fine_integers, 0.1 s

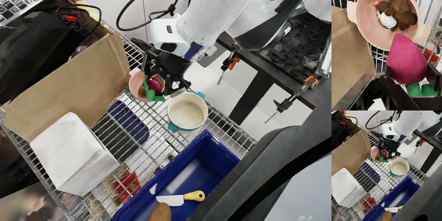R 711 -135 120, 39 -24 -89, -19 92 -34, 53. Camera 893 129 611, -30 -34 -89, -76 65 0
71120,-13510,12016,-3627,27134,-4256,5273

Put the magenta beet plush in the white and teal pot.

68524,-8701,12238,-3193,26856,-3447,1265
